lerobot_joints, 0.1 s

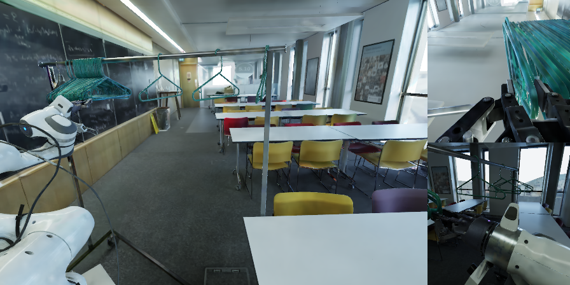R joints -48 -74 78 -106 17 190 57, 352 694 645, 84 51 20, -52 85 1, 29. Camera -21 -535 731, 70 65 -29, 67 -74 -3
{"j1.pos": -48.2, "j2.pos": -74.4, "j3.pos": 78.0, "j4.pos": -105.9, "j5.pos": 17.2, "j6.pos": 190.1, "j7.pos": 56.7, "grip.pos": 33}

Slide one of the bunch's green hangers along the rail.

{"j1.pos": -49.1, "j2.pos": -73.0, "j3.pos": 78.1, "j4.pos": -104.5, "j5.pos": 16.1, "j6.pos": 189.6, "j7.pos": 55.5, "grip.pos": 0}
